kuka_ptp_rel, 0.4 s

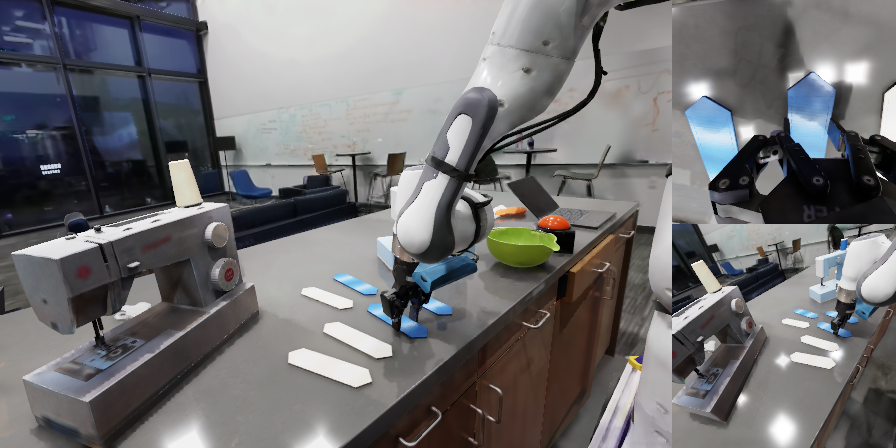R joints -5 1 0 -157 0 167 4, 433 -34 11, 14 -2 -99, 15 99 1, 49. Camera 31 491 414, 74 -63 -25, -66 -75 -7

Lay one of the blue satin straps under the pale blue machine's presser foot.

PTP_REL {A1 -0.09, A2 -4.40, A3 0.25, A4 -0.14, A5 -0.38, A6 -4.16, A7 1.96}
GRIP(9.4)
